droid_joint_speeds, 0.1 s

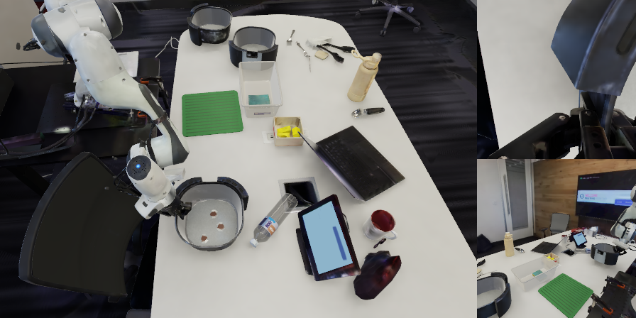R joints -66 49 1 -102 18 156 14, 287 -592 113, 16 -2 -99, 98 -12 16, 6. Camera 443 -1034 1120, 7 55 -83, 99 -13 0

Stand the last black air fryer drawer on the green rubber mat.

[0.03, -0.34, -0.05, -0.16, -0.03, -0.18, 0.05, 1.00]
